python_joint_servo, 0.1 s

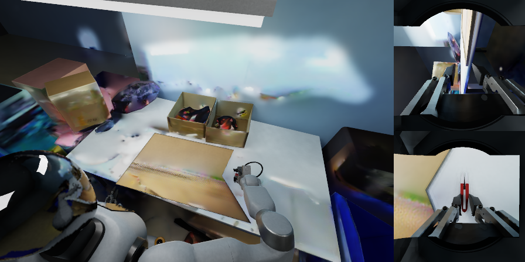R joints 16 33 -85 71 90 -19 -5, 620 -381 22, 52 18 -84, 33 -95 0, 20. L joints 108 -76 -21 -92 63 19 -50, 264 334 19, 95 33 -2, -1 -4 -100, 43. Camera 11 -313 1091, 63 23 -74, 35 -94 0
right.servo_j([0.280, 0.573, -1.490, 1.235, 1.563, -0.338, -0.094])
right.gripper.move(0.020)
left.servo_j([1.886, -1.318, -0.367, -1.608, 1.101, 0.337, -0.878])
left.gripper.move(0.043)

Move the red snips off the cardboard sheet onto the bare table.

right.servo_j([0.268, 0.589, -1.490, 1.214, 1.563, -0.327, -0.100])
right.gripper.move(0.000)
left.servo_j([1.846, -1.298, -0.328, -1.545, 1.091, 0.384, -0.924])
left.gripper.move(0.041)
